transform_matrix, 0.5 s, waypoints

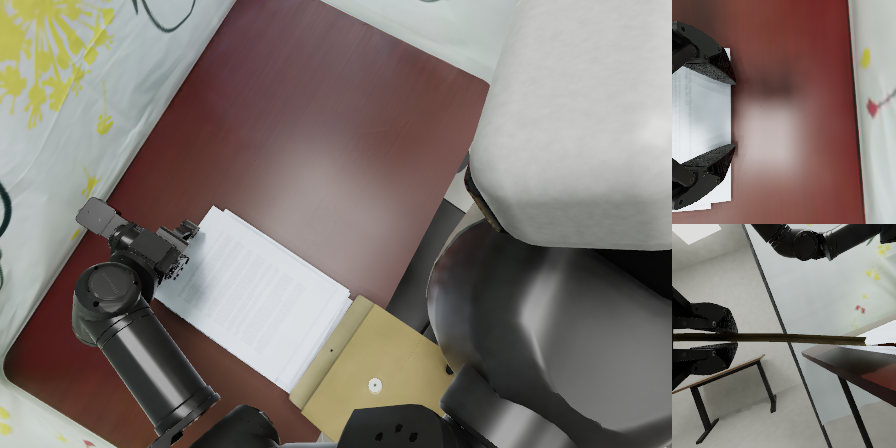R -61 132 103, 2 100 -1, -37 0 -93, 11. L 475 268 5, 21 0 -98, 4 -100 1, 80. Camera 158 168 920, 10 -14 -98, -81 -59 0
right matrix: 0.929 -0.369 0.018 -0.061 -0.021 -0.005 1.000 0.132 -0.369 -0.929 -0.012 0.103; gripper: 0.011
left matrix: 0.977 0.043 0.210 0.475 0.043 -0.999 0.004 0.268 0.210 0.005 -0.978 0.005; gripper: 0.080

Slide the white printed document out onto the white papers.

right matrix: 0.929 -0.370 0.019 -0.061 -0.023 -0.005 1.000 0.132 -0.370 -0.929 -0.013 0.103; gripper: 0.000
left matrix: 0.977 0.042 0.207 0.459 0.043 -0.999 0.004 0.266 0.207 0.005 -0.978 0.001
